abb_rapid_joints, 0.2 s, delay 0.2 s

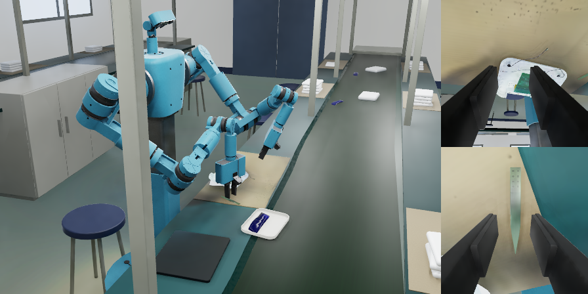R joints 144 -104 13 83 50 -104 -69, 347 -27 37, 1 0 -100, -39 -92 -1, 32. L joints -128 -95 126 -89 -49 133 -71, 411 228 126, -41 -8 -91, 17 -99 0, 30. Camera 901 -1678 879, -32 88 -34, 94 34 0
T_ROB_R: MoveAbsJ [143.6,-103.9,12.7,82.9,50.5,-104.0,-69.3], vmax, fine, tool0;
T_ROB_R: g_MoveTo 31.7;
T_ROB_L: MoveAbsJ [-128.4,-95.0,126.2,-88.8,-49.5,133.2,-71.0], vmax, fine, tool0;
T_ROB_L: g_MoveTo 30.2;

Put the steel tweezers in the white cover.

T_ROB_R: MoveAbsJ [143.4,-102.7,9.7,81.7,51.0,-100.3,-69.2], vmax, fine, tool0;
T_ROB_R: g_MoveTo 26.3;
T_ROB_L: g_MoveTo 29.3;
